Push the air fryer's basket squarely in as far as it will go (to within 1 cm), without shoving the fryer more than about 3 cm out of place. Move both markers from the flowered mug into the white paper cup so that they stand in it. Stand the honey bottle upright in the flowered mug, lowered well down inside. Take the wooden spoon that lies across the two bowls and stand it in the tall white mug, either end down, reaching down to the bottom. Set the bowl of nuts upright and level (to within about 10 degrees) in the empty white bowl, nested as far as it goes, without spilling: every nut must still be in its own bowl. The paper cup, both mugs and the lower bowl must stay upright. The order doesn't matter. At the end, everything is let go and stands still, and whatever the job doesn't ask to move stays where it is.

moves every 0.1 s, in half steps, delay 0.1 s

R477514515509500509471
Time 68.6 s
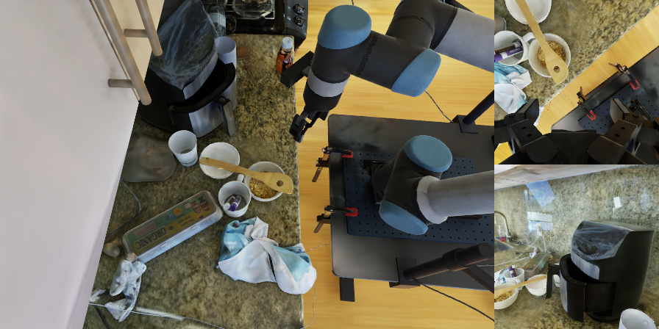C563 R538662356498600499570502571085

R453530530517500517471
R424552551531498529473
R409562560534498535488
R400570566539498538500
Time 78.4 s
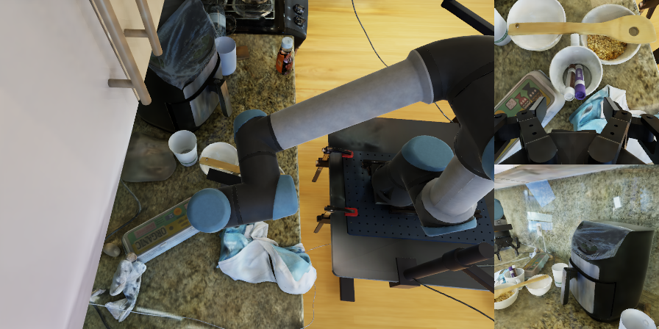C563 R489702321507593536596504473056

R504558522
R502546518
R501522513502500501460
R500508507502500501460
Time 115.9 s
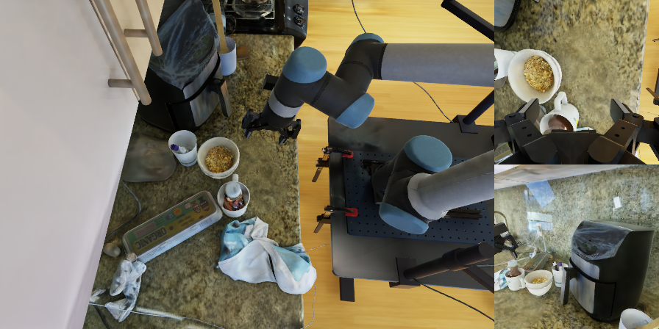C563 R512686364476597502597524494085

hold
hold
hold
hold
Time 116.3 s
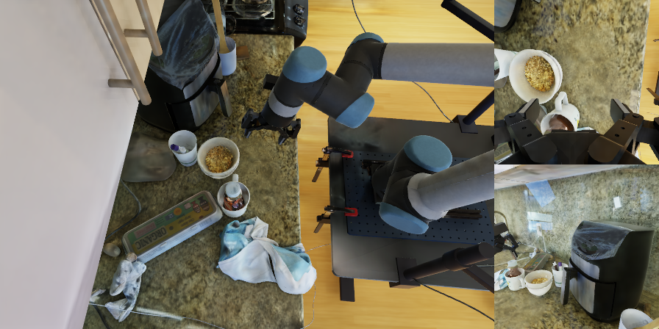C563 R511686364476597502597524494085

hold
hold
hold
hold
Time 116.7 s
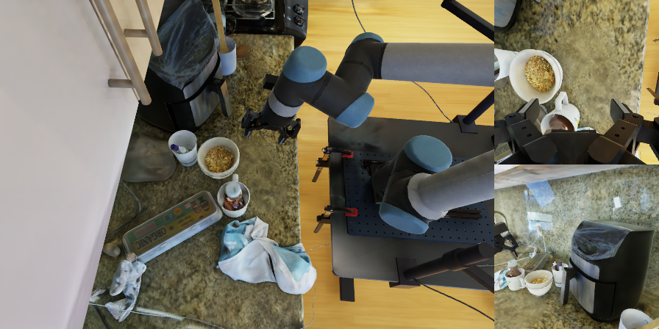C563 R511686364476597502597524494085

hold
hold
hold
hold
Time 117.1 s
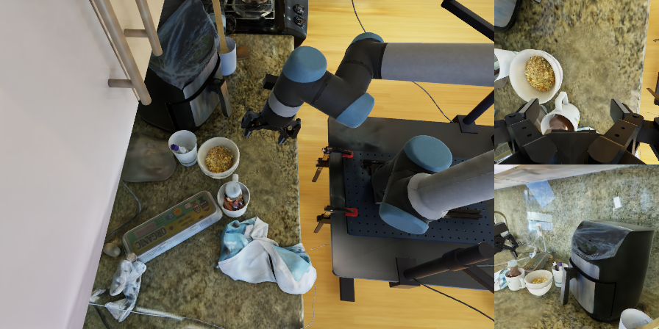C563 R511686364476597502597524494085

done
